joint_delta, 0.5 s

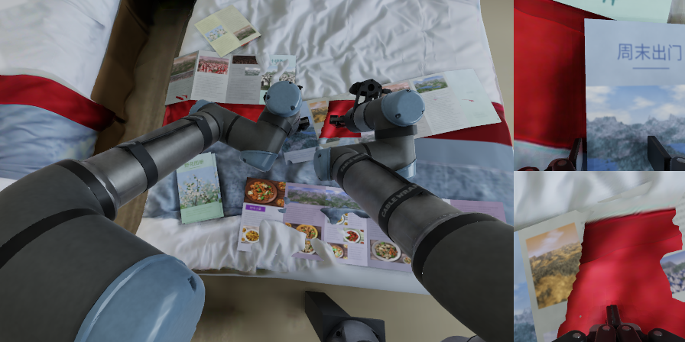R joints -78 -121 -113 -14 95 14, 655 -277 17, 35 16 -92, 1 -99 -17, 0. L joints -113 -129 -92 -36 90 -40, 611 -103 13, 21 -9 -97, 26 -95 14, 61. Camera 256 -61 738, 29 6 -96, 8 -100 -4

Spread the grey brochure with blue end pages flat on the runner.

R500499501494500500499 L495492510494500496499
